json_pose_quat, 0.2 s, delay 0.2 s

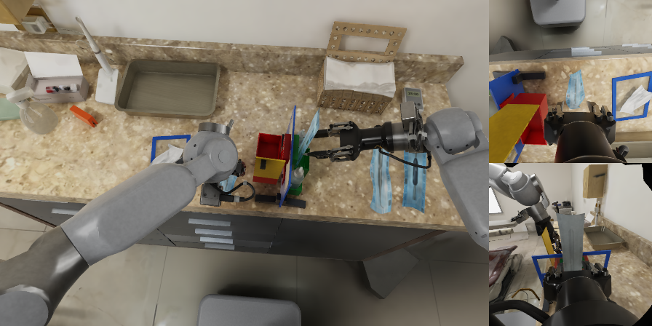R 546 -105 174, 5 90 -44, 100 -5 0, 46. L 513 98 66, 34 -2 -94, 5 100 0, 58. Camera 176 24 821, 43 3 -90, 8 -100 0
{"right": {"position": [0.546, -0.105, 0.174], "rotation": [0.364, -0.614, -0.583, -0.387], "gripper": 0.046}, "left": {"position": [0.513, 0.098, 0.066], "rotation": [0.171, 0.023, 0.985, -0.005], "gripper": 0.058}}

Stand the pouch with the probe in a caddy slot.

{"right": {"position": [0.545, -0.104, 0.161], "rotation": [0.365, -0.614, -0.584, -0.386], "gripper": 0.005}, "left": {"position": [0.513, 0.097, 0.066], "rotation": [0.171, 0.024, 0.985, -0.005], "gripper": 0.059}}
